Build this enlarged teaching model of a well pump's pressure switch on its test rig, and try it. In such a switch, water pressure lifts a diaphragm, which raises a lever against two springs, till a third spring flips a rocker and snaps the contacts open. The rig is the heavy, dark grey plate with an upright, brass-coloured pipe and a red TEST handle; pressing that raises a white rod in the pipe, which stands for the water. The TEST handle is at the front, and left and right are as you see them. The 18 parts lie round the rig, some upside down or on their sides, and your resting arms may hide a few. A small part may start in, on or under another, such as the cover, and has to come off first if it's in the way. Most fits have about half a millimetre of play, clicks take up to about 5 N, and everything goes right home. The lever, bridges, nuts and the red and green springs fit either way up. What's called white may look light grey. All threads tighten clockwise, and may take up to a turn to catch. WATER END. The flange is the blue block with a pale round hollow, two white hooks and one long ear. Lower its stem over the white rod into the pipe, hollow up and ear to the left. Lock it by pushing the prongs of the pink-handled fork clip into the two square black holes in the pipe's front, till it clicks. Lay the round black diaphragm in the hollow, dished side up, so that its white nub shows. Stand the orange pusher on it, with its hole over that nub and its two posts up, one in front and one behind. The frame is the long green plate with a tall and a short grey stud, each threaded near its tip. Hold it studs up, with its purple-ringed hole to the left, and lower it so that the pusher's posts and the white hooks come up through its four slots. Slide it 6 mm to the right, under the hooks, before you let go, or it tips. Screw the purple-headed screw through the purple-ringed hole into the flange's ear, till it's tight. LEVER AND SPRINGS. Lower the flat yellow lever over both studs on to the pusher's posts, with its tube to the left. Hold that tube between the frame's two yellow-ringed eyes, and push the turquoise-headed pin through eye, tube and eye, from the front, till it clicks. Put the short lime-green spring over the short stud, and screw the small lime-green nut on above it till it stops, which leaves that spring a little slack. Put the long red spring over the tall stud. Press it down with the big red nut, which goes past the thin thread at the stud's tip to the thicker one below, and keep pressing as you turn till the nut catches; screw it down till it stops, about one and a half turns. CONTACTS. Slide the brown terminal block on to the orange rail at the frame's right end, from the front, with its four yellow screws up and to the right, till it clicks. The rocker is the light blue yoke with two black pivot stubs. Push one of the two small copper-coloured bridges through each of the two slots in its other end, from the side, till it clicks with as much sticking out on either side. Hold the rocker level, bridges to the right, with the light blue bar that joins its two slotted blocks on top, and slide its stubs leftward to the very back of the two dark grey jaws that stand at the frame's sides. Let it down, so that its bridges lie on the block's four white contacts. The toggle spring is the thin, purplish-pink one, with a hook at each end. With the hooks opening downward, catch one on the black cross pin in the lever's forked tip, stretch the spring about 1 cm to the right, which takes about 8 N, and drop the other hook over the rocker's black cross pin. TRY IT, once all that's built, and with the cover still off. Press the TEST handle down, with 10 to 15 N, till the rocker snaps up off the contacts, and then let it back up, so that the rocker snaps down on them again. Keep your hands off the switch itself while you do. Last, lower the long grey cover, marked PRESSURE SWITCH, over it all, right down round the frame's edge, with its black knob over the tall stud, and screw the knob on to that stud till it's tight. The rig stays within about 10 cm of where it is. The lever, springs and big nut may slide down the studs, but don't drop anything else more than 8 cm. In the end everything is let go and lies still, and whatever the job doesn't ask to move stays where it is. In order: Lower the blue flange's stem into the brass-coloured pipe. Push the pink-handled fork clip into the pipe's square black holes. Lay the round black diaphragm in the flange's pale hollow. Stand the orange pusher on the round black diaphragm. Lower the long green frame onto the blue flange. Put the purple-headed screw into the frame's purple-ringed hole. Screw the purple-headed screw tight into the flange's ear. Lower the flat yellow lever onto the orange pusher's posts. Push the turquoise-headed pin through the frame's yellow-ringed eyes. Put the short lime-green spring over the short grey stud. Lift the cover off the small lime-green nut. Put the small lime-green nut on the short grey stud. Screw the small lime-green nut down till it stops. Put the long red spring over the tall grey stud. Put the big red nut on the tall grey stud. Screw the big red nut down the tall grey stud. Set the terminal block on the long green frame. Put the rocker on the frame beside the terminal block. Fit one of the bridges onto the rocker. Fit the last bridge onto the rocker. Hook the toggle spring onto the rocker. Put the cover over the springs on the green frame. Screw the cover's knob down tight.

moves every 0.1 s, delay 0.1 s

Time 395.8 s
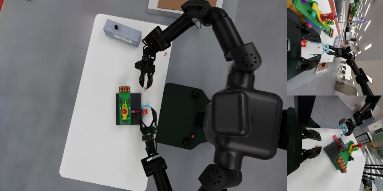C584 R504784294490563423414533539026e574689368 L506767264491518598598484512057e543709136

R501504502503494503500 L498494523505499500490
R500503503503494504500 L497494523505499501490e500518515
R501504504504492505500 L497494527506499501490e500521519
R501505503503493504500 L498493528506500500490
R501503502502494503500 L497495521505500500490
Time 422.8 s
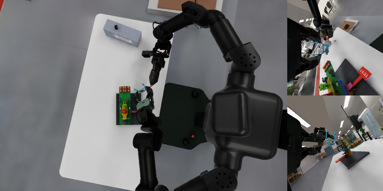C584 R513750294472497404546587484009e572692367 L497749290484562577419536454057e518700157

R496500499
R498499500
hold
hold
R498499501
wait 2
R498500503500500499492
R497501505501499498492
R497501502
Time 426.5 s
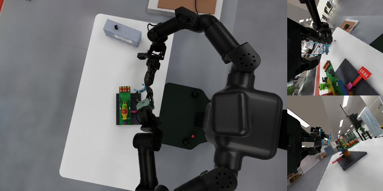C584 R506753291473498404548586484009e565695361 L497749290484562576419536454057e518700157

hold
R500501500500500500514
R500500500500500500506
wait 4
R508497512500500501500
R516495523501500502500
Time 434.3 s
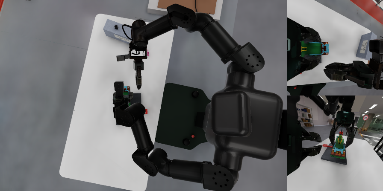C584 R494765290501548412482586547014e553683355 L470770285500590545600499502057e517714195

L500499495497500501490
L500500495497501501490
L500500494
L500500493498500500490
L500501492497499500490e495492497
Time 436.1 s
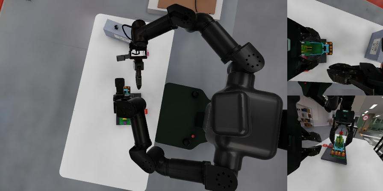C584 R494765290501548412482586547014e553683355 L470771281500596527600500503057e513705200

L499502499495500500490
hold
hold
hold
R500500500500500500514 L500500499500499500514
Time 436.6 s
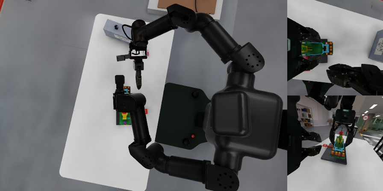C584 R494765290501548412482586547014e553683355 L470771280500598521600500503057e512702205

R500500500500500500514 L500500499500499500508
R500500500500500500511 L500500500500500500506
R500500500500500500505
hold
hold
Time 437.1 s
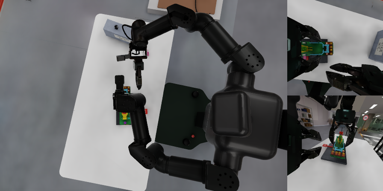C584 R494765290501548412482586547028e553682356 L470771280500598521600499503064e512702205

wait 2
R509503513502497504500 L500490498500501501500
R517506525505495508500 L500479496
R519505529506495509500 L499473496501502502500
R520505527507494509500 L500475496501506505500
R520505527507493509500 L501478496501509508500
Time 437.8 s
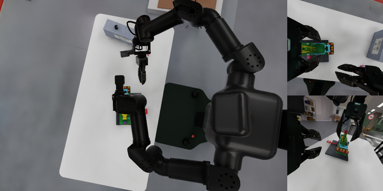C584 R499767299501553416471581551029e559680361 L470765279499598522600501502064e510699202

R517505524506494508500 L501481497501509508500
R516505524506493508500 L501482496501510508500
R517506528507492509500 L501481495501511510500
R513504522505494508500 L501484496501509508500
R513505522506493508500 L503485495500510509500
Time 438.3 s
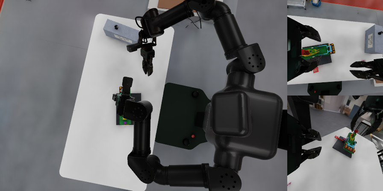C584 R508771314502565424451567556029e571677369 L470755276488596524598516486064e508695193

R515507527508490509500 L502483492500511511500
R511504520505493506500 L503487495500508508500
R510505520505493507500 L502488493500509508500
R511508527508489510500 L503486491499512511500
R509505518505494506500 L502490493499507508500
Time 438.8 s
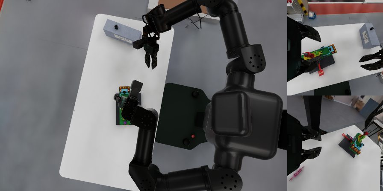C584 R513774326502573432434552554029e579676372 L472748274478594527590530470064e508692184

R506504515505493505500 L504491493499508508500
R507508524509489508500 L503489489499511512500
R507509528509488509500 L504489487498513513500
R507509526509487509500 L506491487497513513500
R504509525510486508500 L505491485496512514500
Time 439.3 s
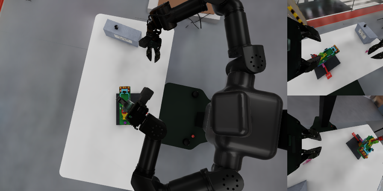C584 R518779340502584445416531545029e586675374 L473742268464588531573547451064e509687171

R502509523509486507500 L506493485496512513500
R499509523509486507500 L506495486496512513500
R498510524510486507500 L506496485495511513500
R495509522510486506500 L507497485494511513500
R493509520509486505500 L506498485494511514500
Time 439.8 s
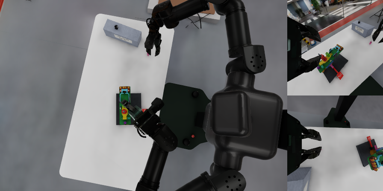C584 R517784353502593462404512524029e587675375 L475738261449579533548558434064e512680160

R489509518509485505500 L506500485494510514500
R489510518510485504500 L507502485493510513500
R487510515510484503500 L506502486492510513500
R486510513509485503500 L505502486493508512500
R491507508505491502500 L504504490495505507500
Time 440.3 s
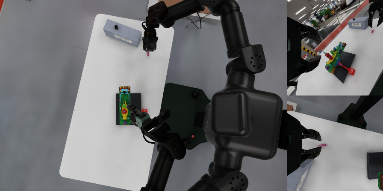C584 R512788361502597478400502500029e582675373 L477737255437569536521559422064e514674154

R499503503 L504505490494505508500
R501501501 L504502489493507512500
L506506488491508512500
L504506489491507512500
L502505492494504508500
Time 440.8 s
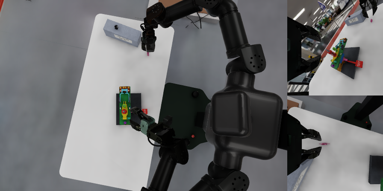C584 R509789363501598482400500492029e579676372 L479738250427558537497551414064e515672153

L501506493493503507500
L501504494492505510500
L501504494494504508500
L500505493493504509500
L501505495490505513500
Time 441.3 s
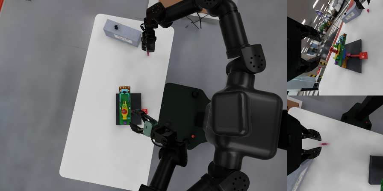C584 R510789363502598482400500492029e579676372 L480739247422552536485540410064e514672154

L501507495493503507500
L501505498
hold
hold
hold
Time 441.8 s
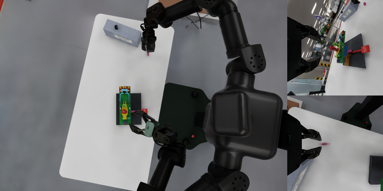C584 R510789363502598482400500492029e578676372 L480740246419546536476530408064e513672156

R500507500
R500512499
R501513498500499500500
R501511498
R501508499
R501507499
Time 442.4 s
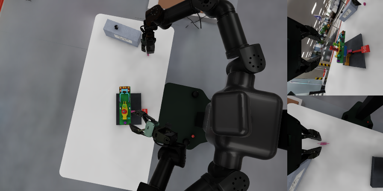C584 R509794363501598482400500491029e576677371 L480740246419546536476530408064e513672156

R500507498
R501508498
R501508498
R501505499
R501502499
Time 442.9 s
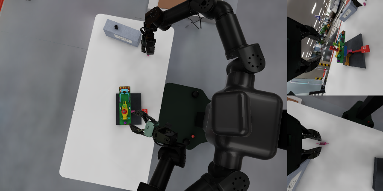C584 R509797362501598483400500491029e575679370 L480740246419546536476530408064e513672156

hold
hold
R500501499500500500472
R500501499500500500472
R501501499500500500481
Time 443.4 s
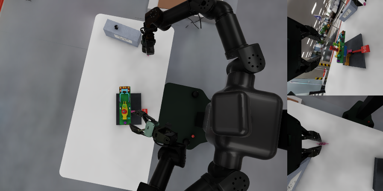C584 R509797362501598483400500491016e575679370 L480740246419546536476530408064e513672156

R501501500500500500489
R501500500499500500489
R501500500499500500489
R501501501
R500500501
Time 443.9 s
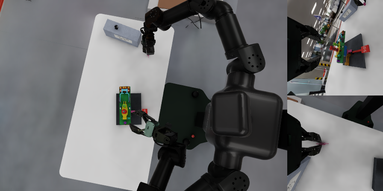C584 R509797362501598482400500490012e575678371 L480740246419546536476530408064e513672156

R500500501
hold
R499482498
R498464496
R490453486500500501490
R486452478
R481455467500500502490
R480460464
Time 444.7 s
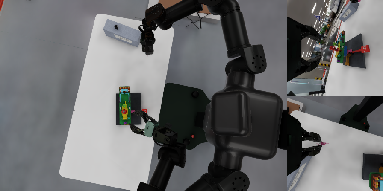C584 R507780356503599483400501492012e579672372 L480740246419546536476530408064e513672156

R482469464
R482476468500500501490
R485481470
R484483468
R484485468
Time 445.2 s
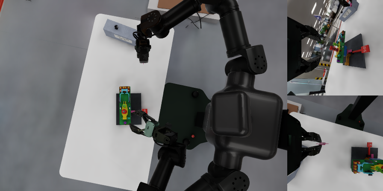C584 R500767340502599484400501494012e574666370 L480740246419546536476530408064e513672156

R484486468500500501490
R483488468
R483489466
R484490467501500501490e476490484
R484492467e476490482
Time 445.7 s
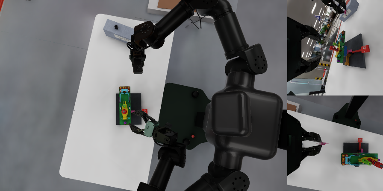C584 R492762324501599484400500495012e564663364 L480740246419546536476530408064e513672156

R483493467
R483494468
R483496467
R483497467500501501490
R483497467
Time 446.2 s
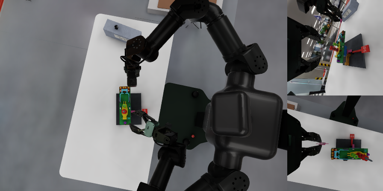C584 R485760307501599486400500496012e552661354 L480740246419546536476530408064e513672156

R483497466
R483499466
R483500467500501500490
R484501468
R485501470
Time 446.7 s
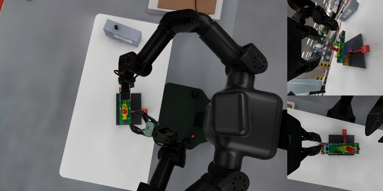C584 R478760291501599487400500497012e542662342 L480740246419546536476530408064e513672156

R487502475
R489501480500501501490e490500481
R493500486e493498486
R495502491
R495505493
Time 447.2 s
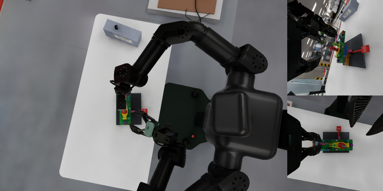C584 R473762281500599487400500498012e536663333 L480740246419546536476530408064e513672156

R496506493
R496505494
R496504494
R496504493
R496503493500501500490
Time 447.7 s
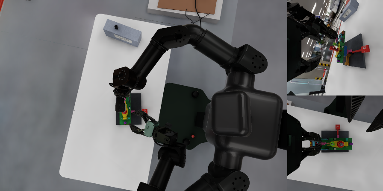C584 R472765278500599487400500498012e534666329 L480740246419546536476530408064e513672156

R497502494
R498500495
R498499497
R498498498
R499498498e501504502
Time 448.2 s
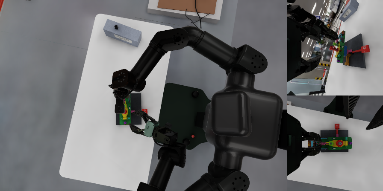C584 R471766277500599488400500499012e534667328 L480740246419546536476530408064e513672156

R499498498
R499499497
R499498498
R499499500
hold
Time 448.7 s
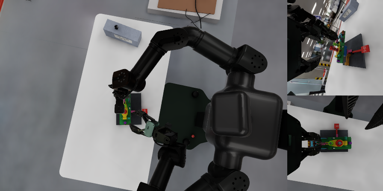C584 R471766276500599487400500499012e534668328 L480740246419546536476530408064e513672156

hold
hold
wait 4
R501500501500498499490
R503501502500497498490
R501503503
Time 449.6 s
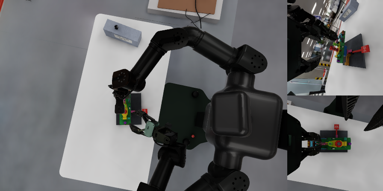C584 R472766276501599487400501497012e534668328 L480740246419546536476530408064e513672156

R500503502
R500503501
R500503501
R500502500
hold
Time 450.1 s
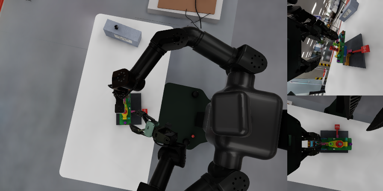C584 R472767277502599487400501497012e534668328 L480740246419546536476530408064e513672156

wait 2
R500503500
R500505500
R500506500
R500505500
R500505499
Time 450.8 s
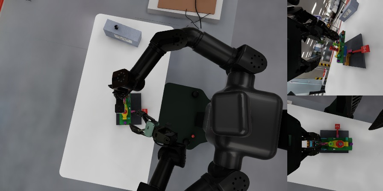C584 R471768277502599487400501497012e533669328 L480740246419546536476530408064e513672156

R500505499
R501503499
R501501499
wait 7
R501500501
R501500503
R501499506502499500490
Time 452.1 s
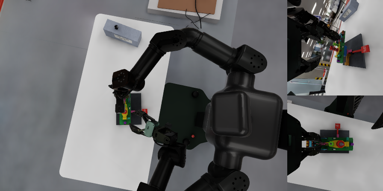C584 R472770277502599487400501497012e533670327 L480740246419546536476530408064e513672156

R500498508503500500490
R499498508504500500490
R499498509505501500490
R499498510506501500490
R498498512506501500490
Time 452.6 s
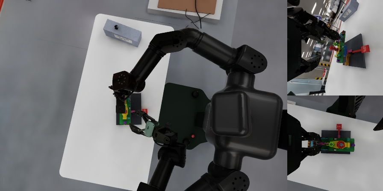C584 R472769278502600492400502495012e533669326 L480740246419546536476530408064e513672156

R498498513506501500490e499502499
R498498514506502500490e500503500
R499499509503502500490
R499499507
R499499506
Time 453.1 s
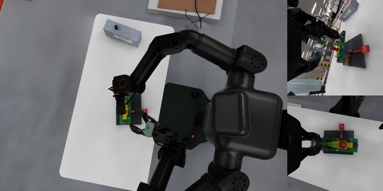C584 R472769281502600498400502495012e533669325 L480740246419546536476530408064e513672156

R499499506
R498499507
R498499507
R499499506
R499499506
R498499506498502501490
R498499506496503502490
R498500508495504501490
R498501507494503501490
R498501507494502501490
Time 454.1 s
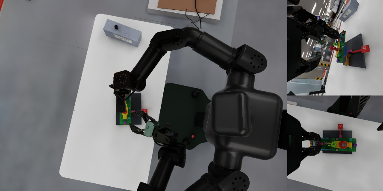C584 R472769281501600491400501496012e534670329 L480740246419546536476530408064e513672156

R498501507495502500490
R497501507494502500490
R497502508494502500490
R497502508497502500490
R497501508
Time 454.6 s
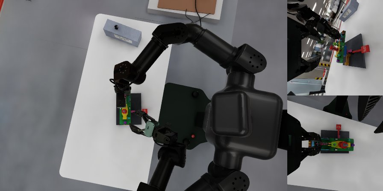C584 R472770280501598480400500496012e537672335 L480740246419546536476530408064e513672156

R497501508
R497501508
R497501508
R497501508
R498501508
R498501508
R497502508
R497502508
R497502508
R497502508
R497502508
R497502508
R497502508
R497502508
R497502508
R497502508
R497501509504502501490
R497500509507502501490
R497499510509502500490
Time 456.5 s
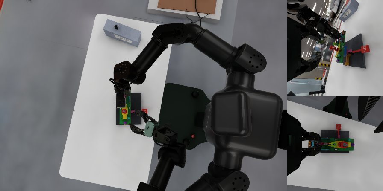C584 R472770280501598480400500496012e536673335 L480740246419546536476530408064e513672156

R497499511510502500490
R496499512509502500490
R496499512509502501490
R496500513506503501490
R496501511503502501490
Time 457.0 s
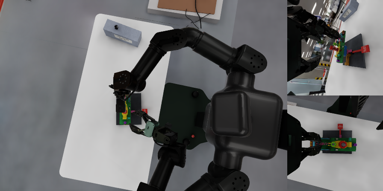C584 R472769280501600493400501497012e534670328 L480740246419546536476530408064e513672156

R496501511503502501490
R496501511502502501490
R496501511
R496501511
R496500511502502501490
R496500511502502501490
R496501512500502501490
R496501514498502500490
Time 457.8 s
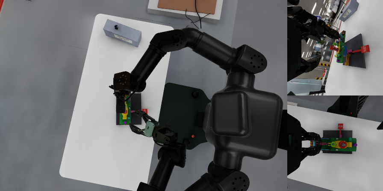C584 R472769280501600494400501496012e534670328 L480740246419546536476530408064e513672156

R496502513496502500490
R496503511495503501490
R496503511494503501490
R496503510494502501490
R496502510497503501490
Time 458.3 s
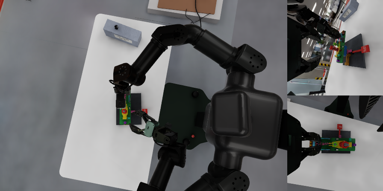C584 R472770281501598483400501496012e536672333 L480740246419546536476530408064e513672156

R496501510
R496501510
R496500510
R496500510
R496500510
R496500510
R496500510
R496500508
R496500506
R496500504
R496500502
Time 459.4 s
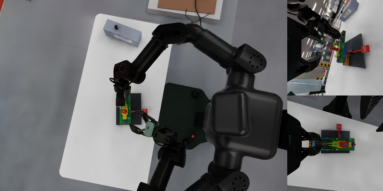C584 R472770281501598480400501497012e537673335 L480740246419546536476530408064e513672156

R497500502
R498500500
hold
R498500500
R498500500
